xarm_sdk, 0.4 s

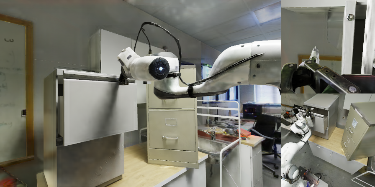R 684 189 684, 98 -7 16, 16 3 -99, 88. Camera 36 510 545, 82 -58 2, -58 -82 -2
arm.set_servo_cartesian([684.1, 188.7, 684.4, -80.8, 2.2, -93.7])
arm.set_gripper_position(850)

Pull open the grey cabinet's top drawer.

arm.set_servo_cartesian([640.3, 184.7, 712.0, -77.5, 2.7, -94.7])
